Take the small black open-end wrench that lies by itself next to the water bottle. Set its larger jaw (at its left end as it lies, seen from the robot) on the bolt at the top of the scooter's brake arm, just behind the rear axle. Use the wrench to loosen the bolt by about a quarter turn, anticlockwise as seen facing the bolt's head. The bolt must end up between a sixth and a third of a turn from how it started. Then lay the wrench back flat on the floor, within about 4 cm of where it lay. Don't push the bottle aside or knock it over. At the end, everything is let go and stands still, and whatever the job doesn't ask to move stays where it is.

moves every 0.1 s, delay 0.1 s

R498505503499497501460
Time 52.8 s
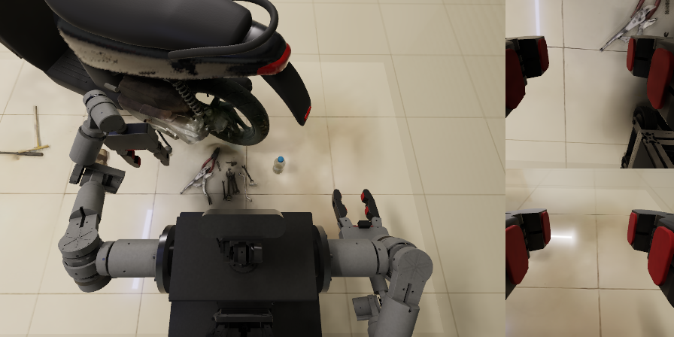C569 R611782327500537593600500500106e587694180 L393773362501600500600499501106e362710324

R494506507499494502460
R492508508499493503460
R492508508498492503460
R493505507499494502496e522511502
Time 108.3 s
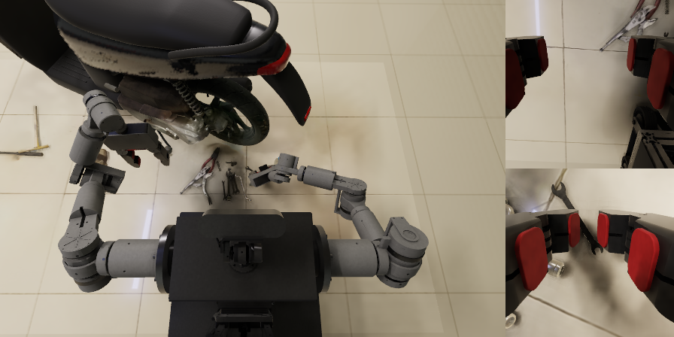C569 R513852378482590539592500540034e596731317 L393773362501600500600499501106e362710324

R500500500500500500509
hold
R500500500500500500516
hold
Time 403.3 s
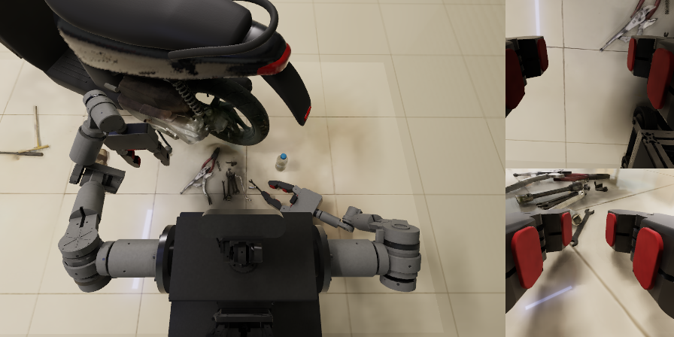C569 R525849352421533552555501584043e630747284 L393773362501600500600499501106e362710324

R494500499499498500514
R488500498499496499500
R486500499499495499505
R490500499499497499513
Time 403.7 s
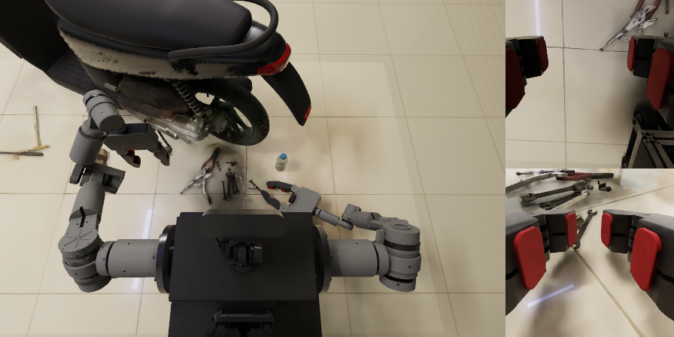C569 R522849353420534549552501585049e629747286 L393773362501600500600499501106e362710324

R491502498500497499500
R491504498500496500509
R493504498500497500500
R496504499
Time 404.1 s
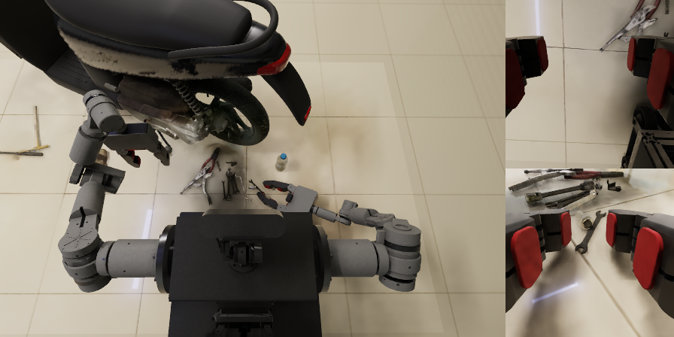C569 R519850352418535545548501588045e626747289 L393773362501600500600499501106e362710324

R498507500500500501515
R499505500
R499503498
R500503499500499500516
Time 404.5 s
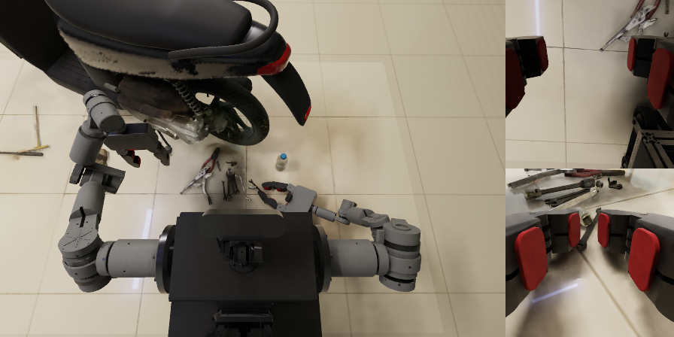C569 R518852352417534544548501588045e622749288 L393773362501600500600499501106e362710324

R501503501500500500500
R502501503501502500506
R503500503500502500507
R504501503500502500500
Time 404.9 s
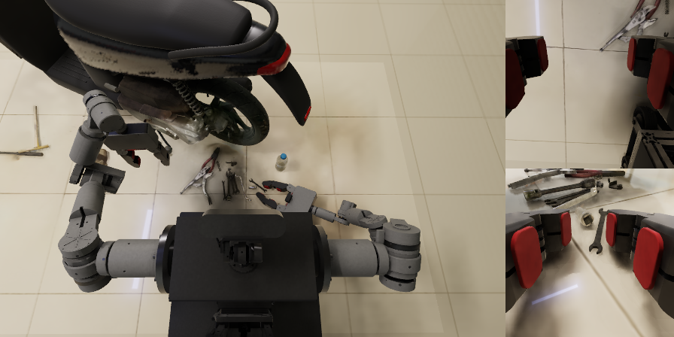C569 R518852352417534545548501588047e621750288 L393773362501600500600499501106e362710324

R504501503500502500511
R503500503500502500500
R502500502
R502500502500501500514
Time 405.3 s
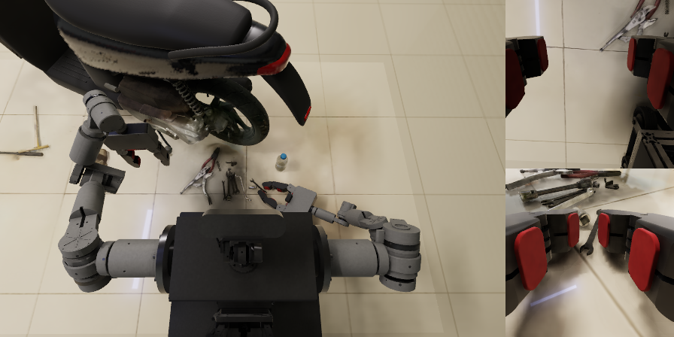C569 R519852353418534547550501586045e621750287 L393773362501600500600499501106e362710324

R503501502500502500500
R502501502500502500505
R502500503500501500515
R502500503
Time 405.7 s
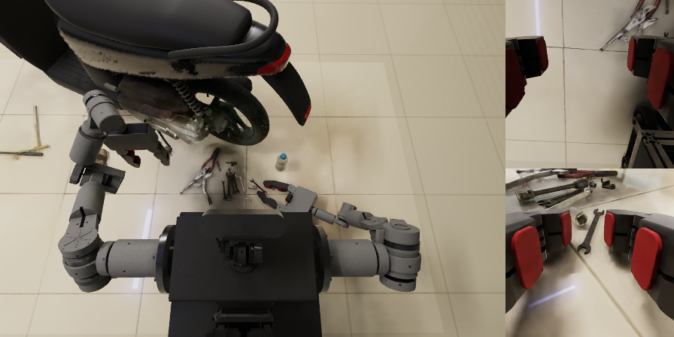C569 R519853354419533549552501585045e621750286 L393773362501600500600499501106e362710324

R503500503500501500510
R502500501
R501501501500501500500
R501501502500502500515
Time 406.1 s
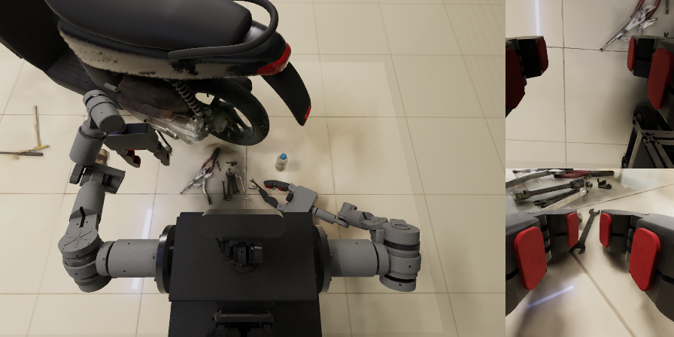C569 R520852355420533550553501585047e621750286 L393773362501600500600499501106e362710324

R502500502
R502500503500501500509
R502501503500501500500
R502501503500502500500
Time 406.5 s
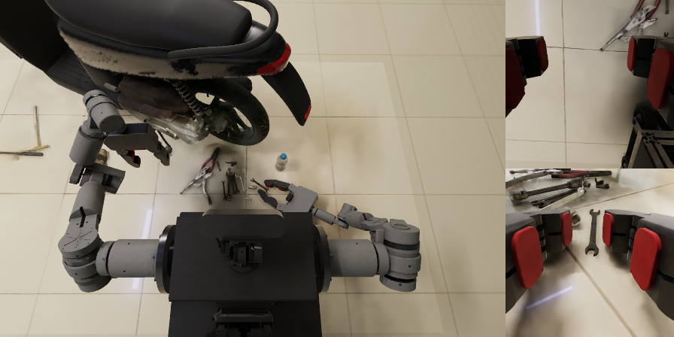C569 R521853356421533551554501584049e622750285 L393773362501600500600499501106e362710324

R501500502500501500507
hold
R500500500500500500509
hold
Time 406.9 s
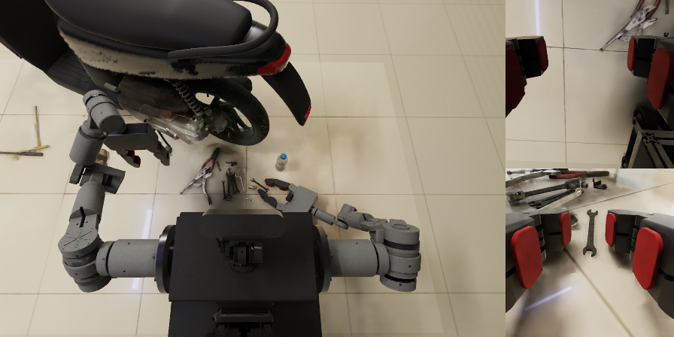C569 R521852356421533552555501583053e621750285 L393773362501600500600499501106e362710324

hold
R500500500500500500516
hold
R500500500500500500505
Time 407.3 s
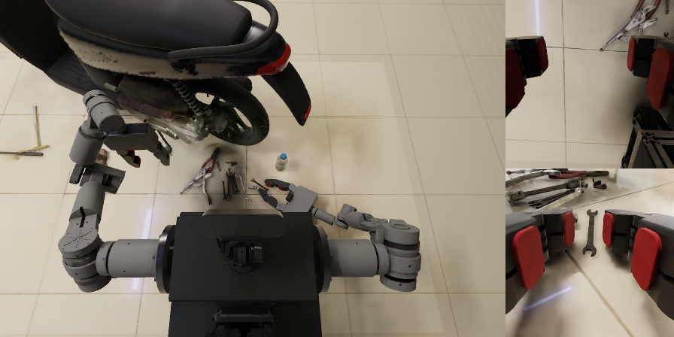C569 R521853357421533552555501583047e621750285 L393773362501600500600499501106e362710324

R500501500500500500508
hold
R500500500500500500510
hold
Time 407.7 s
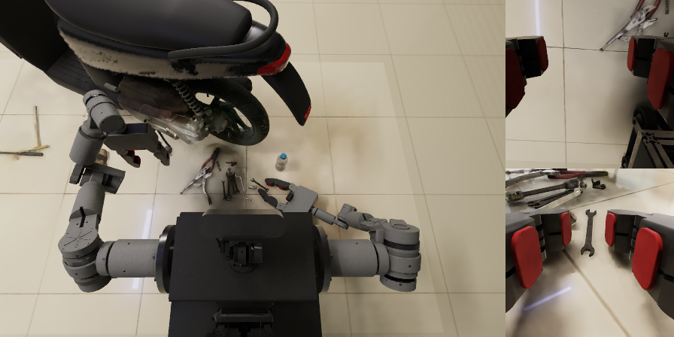C569 R521852357421533552556501583053e621751285 L393773362501600500600499501106e362710324

hold
R501500500500500500514
hold
R500500500500500500510
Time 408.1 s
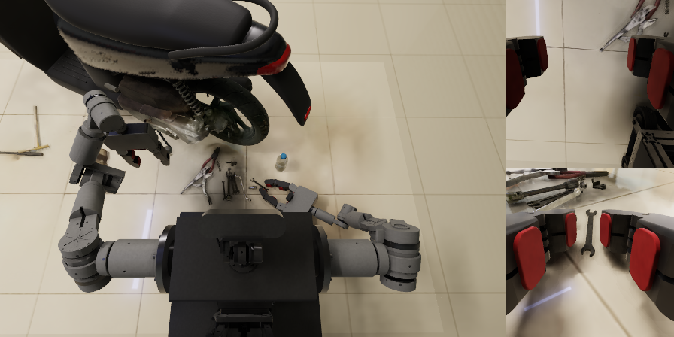C569 R521852357421533552556501583047e621751285 L393773362501600500600499501106e362710324

hold
hold
R500500500500500500513
hold
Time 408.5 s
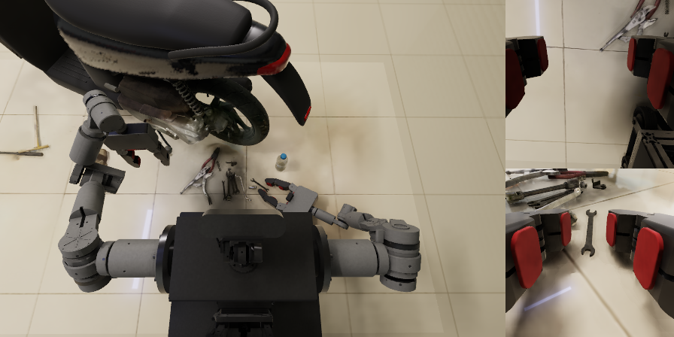C569 R521852357421533552556501583055e621751285 L393773362501600500600499501106e362710324

hold
R500500500500500500516
hold
R500500500500500500508
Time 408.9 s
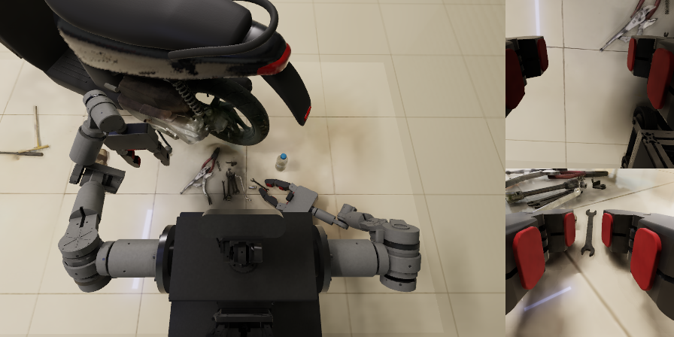C569 R521852357421533552556501583047e621751285 L393773362501600500600499501106e362710324

R500500500500500500507
hold
R500500500500500500513
hold
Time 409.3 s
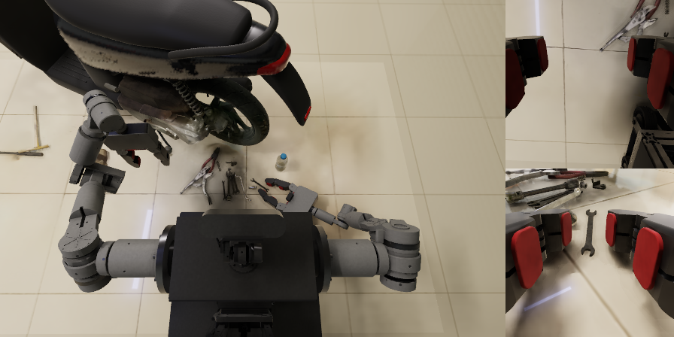C569 R521852357421533552556501583054e621751285 L393773362501600500600499501106e362710324

hold
R500500500500500500514
hold
R500500499500500500505
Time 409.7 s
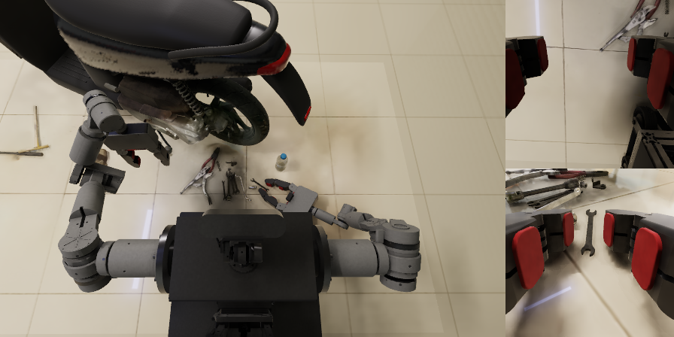C569 R521853357421533552556501583047e621751285 L393773362501600500600499501106e362710324

R500500500500500500510
hold
R500500500500500500512
hold
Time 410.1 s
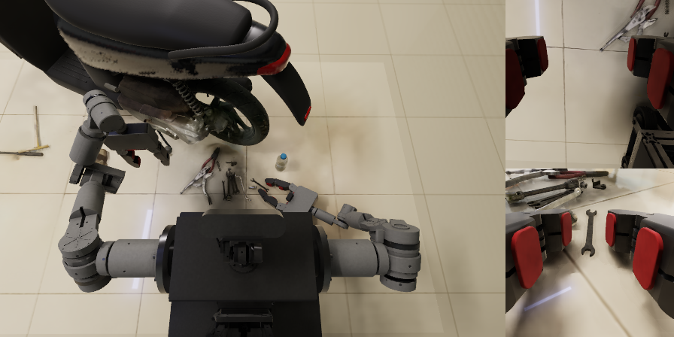C569 R521852357421533552556501583054e621751285 L393773362501600500600499501106e362710324

hold
R500500500500500500515
hold
R500500500500500500505
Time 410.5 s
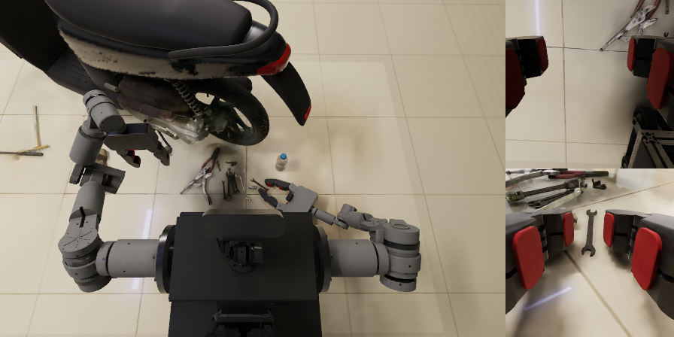C569 R521852357421533552556501583047e621751285 L393773362501600500600499501106e362710324

R500500500500500500511
hold
R500500500500500500510
hold
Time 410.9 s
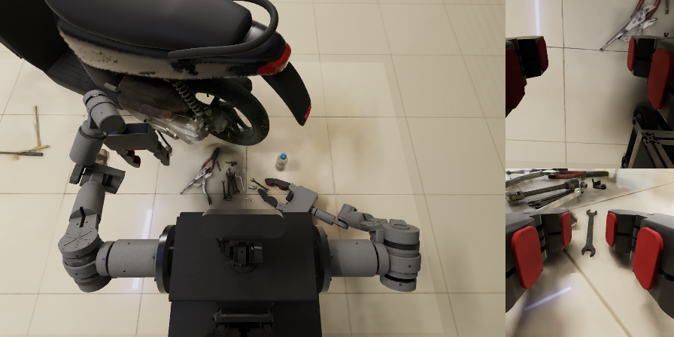C569 R521852357421533552556501583054e621751285 L393773362501600500600499501106e362710324

hold
R500500500500500500513
hold
hold
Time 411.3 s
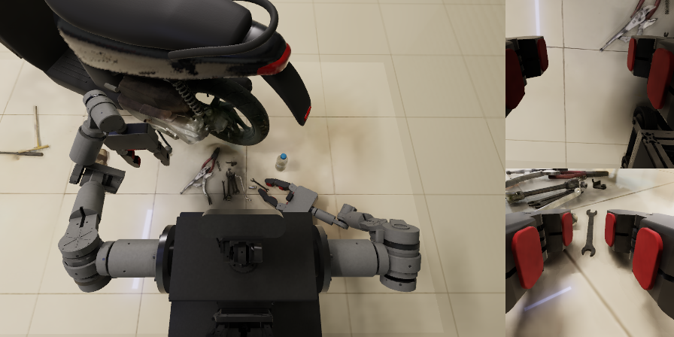C569 R521852357421533552556501583044e621751285 L393773362501600500600499501106e362710324

R500500500500500500516
hold
R500500500500500500506
R500500500500500500510
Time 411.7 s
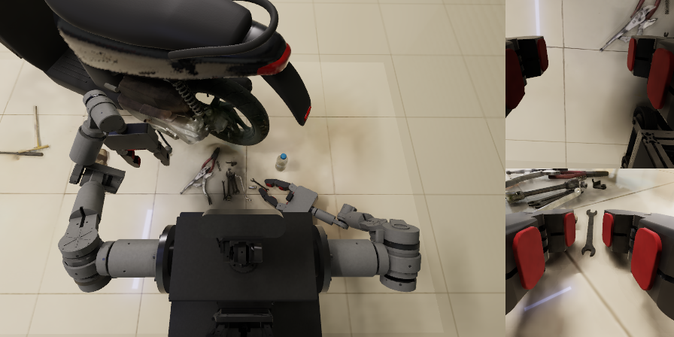C569 R521852357421533552556501583050e621751285 L393773362501600500600499501106e362710324

hold
R500500500500500500512
hold
hold
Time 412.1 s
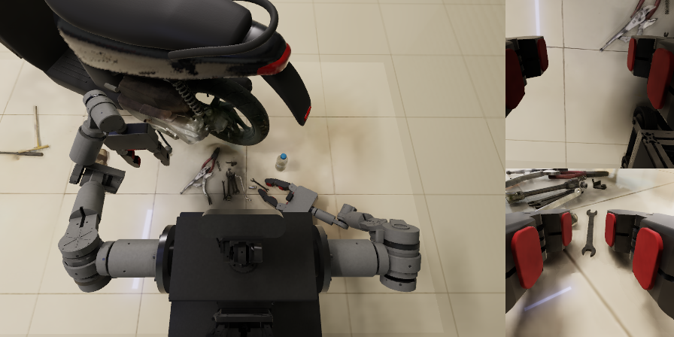C569 R521852357421533552555501583044e621751285 L393773362501600500600499501106e362710324

R500500500500500500514
hold
R500500500500500500505
R500500500500500500510
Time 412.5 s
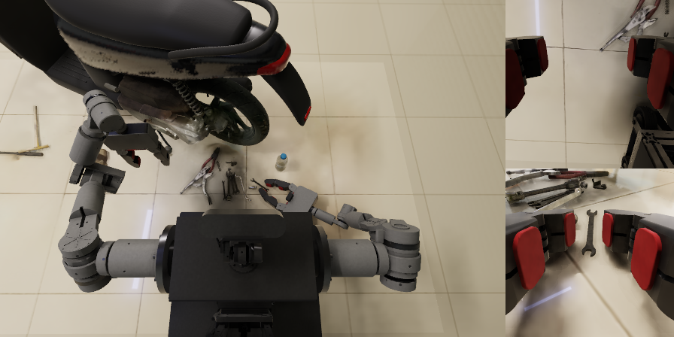C569 R521852357421533552555501583050e621751285 L393773362501600500600499501106e362710324

hold
R500500500500500500511
hold
hold
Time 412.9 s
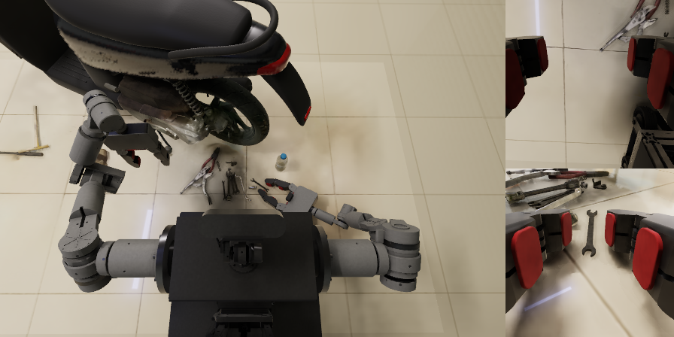C569 R521853357421533552555501583044e621751285 L393773362501600500600499501106e362710324

R500500500500500500514
hold
R500500500500500500506
R503500498500500500509
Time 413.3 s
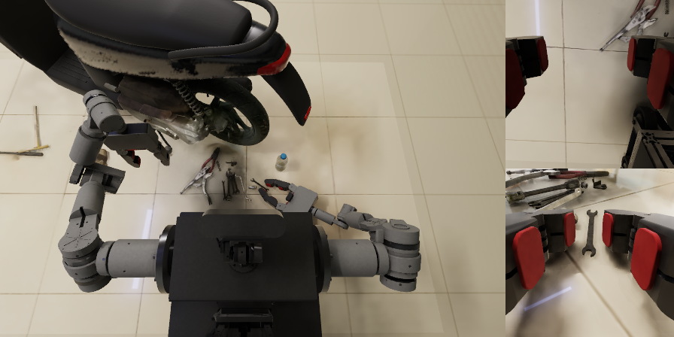C569 R521852357421533552555501583050e621751285 L393773362501600500600499501106e362710324

R505500496
R505500497501500500512
R505500498
R505500497
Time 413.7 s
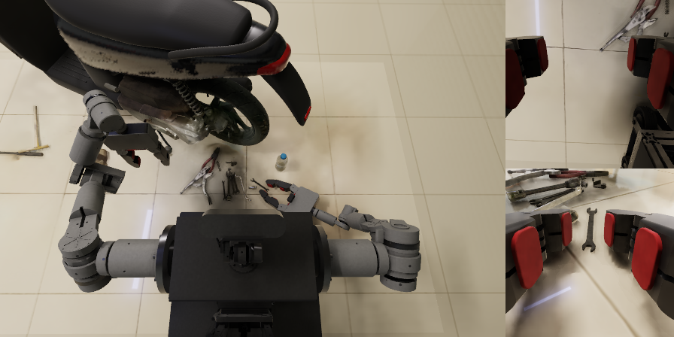C569 R523852356421533552556501583046e622751284 L393773362501600500600499501106e362710324

R505500496500500501514
R504500498
R503500498500500500506
R503500498500500500507
